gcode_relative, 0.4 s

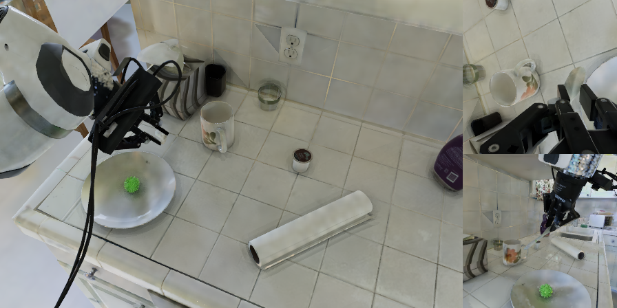R 583 134 200, 39 -35 -85, -81 31 -50, 19. Camera 160 -187 760, 59 23 -77, 36 -93 0

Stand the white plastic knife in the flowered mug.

G91 G1 X49.6 Y-9.2 Z22.8 A-21.9 B5.8 C17.3 S0.2
